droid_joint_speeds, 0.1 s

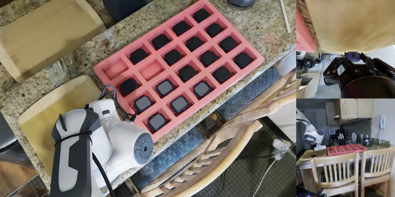R joints 34 -5 -22 -141 80 146 -117, 529 197 61, 35 67 -66, -88 48 1, 61. Camera 308 -38 848, 35 0 -94, 0 -100 0

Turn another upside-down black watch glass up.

[0.01, 0.07, -0.04, -0.01, 0.18, -0.07, -0.19, 0.44]
